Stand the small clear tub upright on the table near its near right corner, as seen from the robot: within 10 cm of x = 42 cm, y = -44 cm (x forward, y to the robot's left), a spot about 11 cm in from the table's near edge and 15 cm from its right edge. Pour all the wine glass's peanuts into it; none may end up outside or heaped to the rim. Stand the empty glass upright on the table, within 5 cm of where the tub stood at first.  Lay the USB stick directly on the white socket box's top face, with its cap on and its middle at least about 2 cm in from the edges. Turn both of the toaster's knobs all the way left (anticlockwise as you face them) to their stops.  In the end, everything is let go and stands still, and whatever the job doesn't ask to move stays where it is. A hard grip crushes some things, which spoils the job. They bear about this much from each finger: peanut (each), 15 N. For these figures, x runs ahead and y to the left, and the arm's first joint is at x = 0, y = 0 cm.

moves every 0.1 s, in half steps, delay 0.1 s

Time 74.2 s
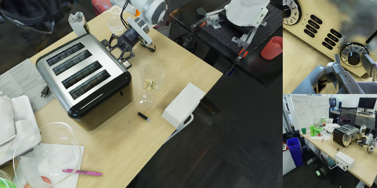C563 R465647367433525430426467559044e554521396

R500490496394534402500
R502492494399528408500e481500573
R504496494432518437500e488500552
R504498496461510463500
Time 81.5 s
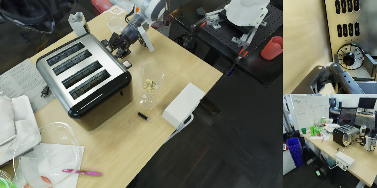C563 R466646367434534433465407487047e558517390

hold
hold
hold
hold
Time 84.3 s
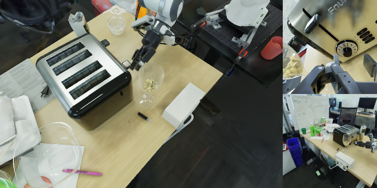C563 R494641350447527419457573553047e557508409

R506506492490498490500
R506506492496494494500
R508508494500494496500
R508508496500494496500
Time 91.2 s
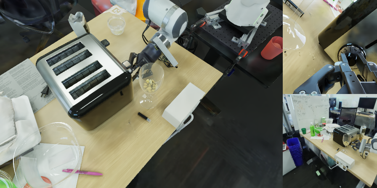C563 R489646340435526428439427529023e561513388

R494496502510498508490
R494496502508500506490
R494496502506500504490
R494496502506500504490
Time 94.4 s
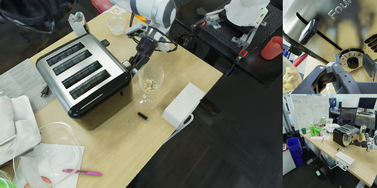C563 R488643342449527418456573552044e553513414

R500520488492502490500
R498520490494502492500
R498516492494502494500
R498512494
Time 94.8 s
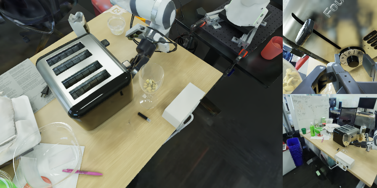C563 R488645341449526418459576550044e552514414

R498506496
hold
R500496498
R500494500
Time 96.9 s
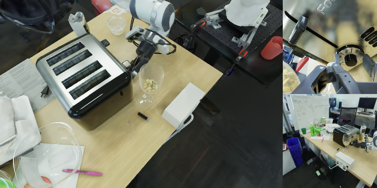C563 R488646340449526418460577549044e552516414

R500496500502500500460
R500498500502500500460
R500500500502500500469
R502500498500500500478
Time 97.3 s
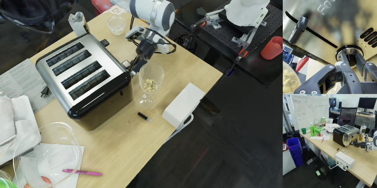C563 R488646341449526418460577549021e552516413

R502500498500500500479
R502500498500500500479
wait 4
R502500498513494518490
R502500498525490539490
R502500498538486561490
R502498498545482576490
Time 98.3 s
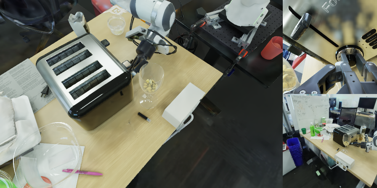C563 R488646341448526419449566554021e552515412

R500498498553480586490
R500498498559478592490
R500498498565480594490
R498498498567480596490
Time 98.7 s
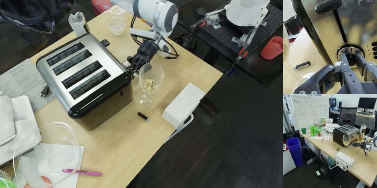C563 R488646341445526421424522561022e554514406

R496500498571480595490
R496500498571480595490
R494500500571482589490
R494500500569484585490
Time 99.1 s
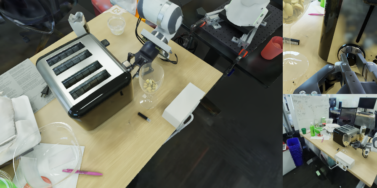C563 R489646341440526425421465551022e557513399

R492500500565486576490e511498474
R492500500561486570490e509498482
R492498500542490548490
R490498500525494529490
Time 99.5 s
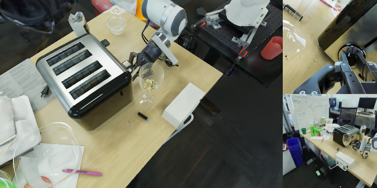C563 R489646340436527428436429531022e559512395

R490498500513498517490
R490498500510498512490
R490498500508500510490
R490498500506500508490
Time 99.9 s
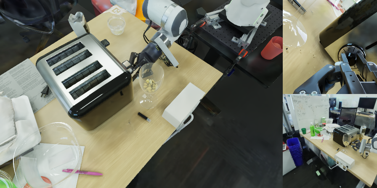C563 R489646340435527429439425527022e559512395

R490498500504500506490
R490498500
R488498500
R488498500
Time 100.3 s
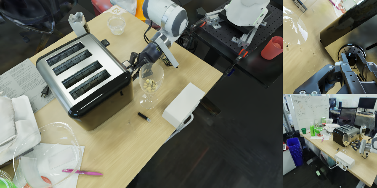C563 R489646340435527429441423525022e559512395

R488498500
R488498500
R488498500498502500539
R488498500498502500539
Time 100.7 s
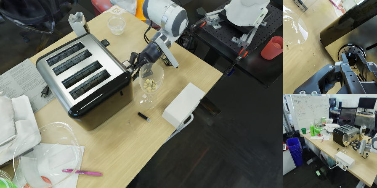C563 R489646340435527429441423524022e559512395

R488498500498502500539
R494504500498502498531
R500510502498502496522
R504512502498500496513
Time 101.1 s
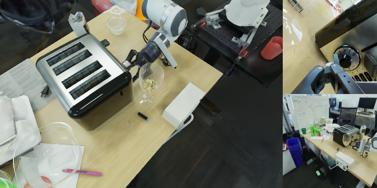C563 R487644340434525429443422525057e559512395

R504512502
R504512502
R504512502
R504510502
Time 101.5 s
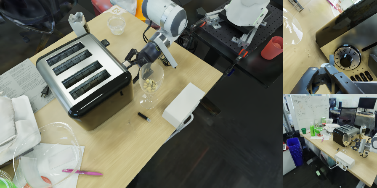C563 R488645340434526429442422525062e559512395

R502506500
hold
hold
R498498496
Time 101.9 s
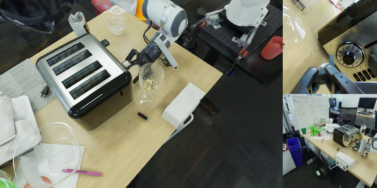C563 R488646341434526429442423526062e559513395

R506496504
R514494513502498500500
R539488531510492498500
R562484548520484497500e523444531
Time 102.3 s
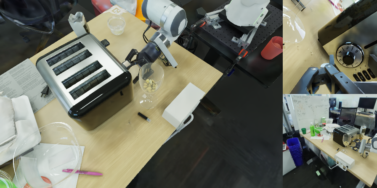C563 R489646341436527428441423524062e559511396

R588476561536466493500e543418532
R602466570548450494500
R608458562560436500500
R610454548564428504500
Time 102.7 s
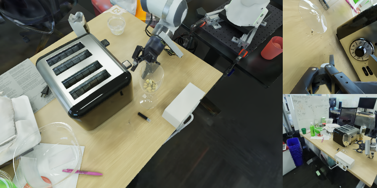C563 R501647349455544422435424495062e562505399

R611454524568420512500
R612458502569416521500
R609462486567412524500
R605464478563410528500
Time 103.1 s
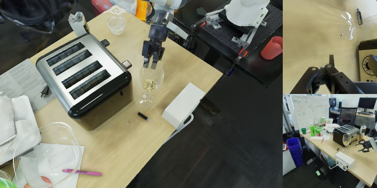C563 R515644352484568428452431446062e572494397

R597466478557408528500
R591468479553410528500
R583470479549412526500
R577470477545412528500
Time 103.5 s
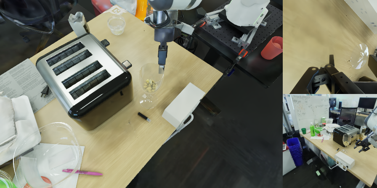C563 R526641346504585448496448415062e582488392

R571470477543412528500
R567472476541412530500
R561472478539414531500
R555472480537414531500
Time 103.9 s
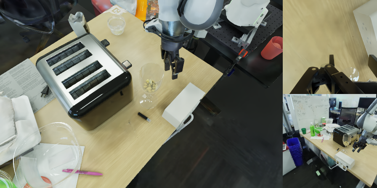C563 R534639341511595472543470415062e591486387

R549472482537416531500
R545474484537418531500
R539474483539420533500
R535474483541422534500
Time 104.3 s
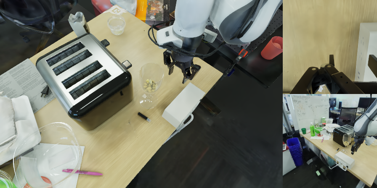C563 R539637336502600496580496440062e600485381

R531476481545420534500
R527478479547420534500
R519482479555418532500e582516455
R507484478559418534500e580526449
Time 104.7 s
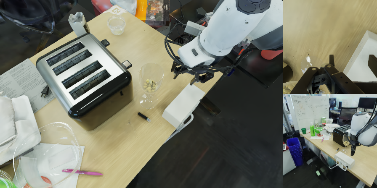C563 R544634332481597515596521481062e612486375

R489482476565418534500
R477480471569418537500
R467476467573420539500
R461474463577420541500
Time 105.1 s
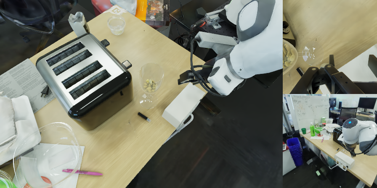C563 R543632328455584530588536531062e623491368

R451470460582422543500
R445468460586424543500
R439466460588430545500
R436464458590436545500
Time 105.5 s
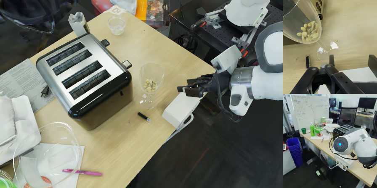C563 R538629323427559535560529574062e634501359

R439464462582450543500e556602446
R445464464573460541500e544594456
R459468468555474532500
R471474475541482524500
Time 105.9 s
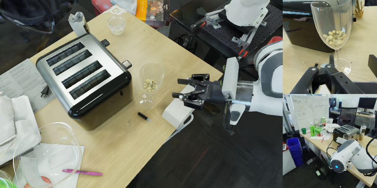C563 R530626319410530532536508593062e641514352

R485478481527490515500
R495480486518496509500
R500480490510498504500
R504478492508500502500
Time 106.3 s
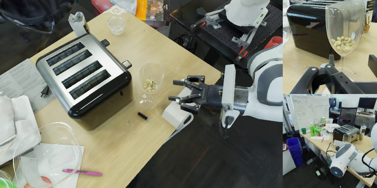C563 R527626317408523531532502595062e643519350

R504478496506500502500
R504480498506502502500
R504482498
R504486500
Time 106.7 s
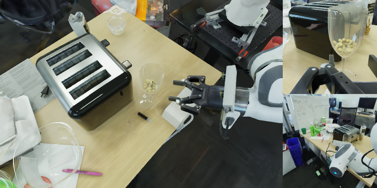C563 R527624317407521531531500595062e643520350

R504492502
R504496504
R504500506
R504500506
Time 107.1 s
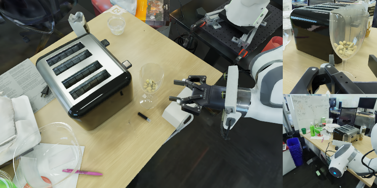C563 R527623316407520531532499595062e644519350

R504500504
R504500504
R502500504
R502500504
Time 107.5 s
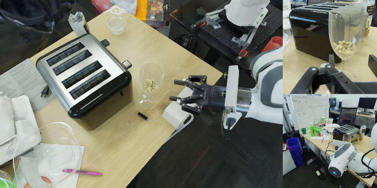C563 R528623316407521532532500595062e644519350

R502502504
R502502504
R502502504
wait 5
R490502498500498500526
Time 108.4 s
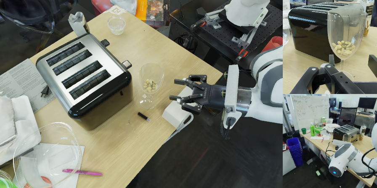C563 R528623317408521532533500595062e643519350

R478504495500498500526
R452508498500498500522
R428514501500498500514
R410520505
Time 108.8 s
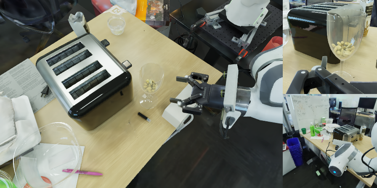C563 R526623318408521533534500594087e642519350

R402524504
R406526501500494502500
R416528497500494502500
R428526493500492504500
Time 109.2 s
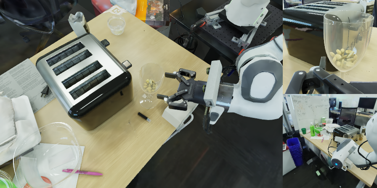C563 R515625323409523535535499593087e637521348

R438524494500492504500
R448522492500492504500
R454520492500492504500
R462518491498492504500
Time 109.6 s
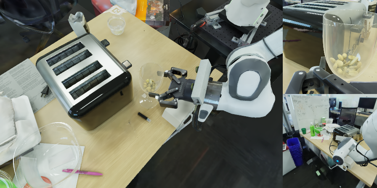C563 R509626325409522535535498594087e634523347

R466516491498492504500
R470516489498492504500
R474514487498492504500
R477514485496492504500
